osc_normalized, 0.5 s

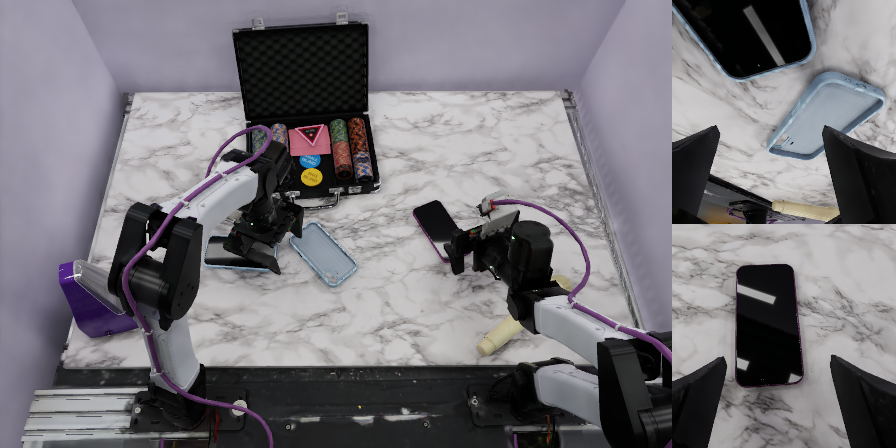R 310 -230 68, 85 33 -41, 36 -93 1, 86. L 294 139 56, -2 -3 -100, 90 -44 -1, 86. Camera -162 45 954, 50 -1 -87, -2 -100 0

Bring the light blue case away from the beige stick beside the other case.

[0.000, -0.003, 0.010, -0.001, 0.000, -0.007, -1.00, 0.045, 0.228, -0.011, -0.010, -0.030, 0.284, -1.00]
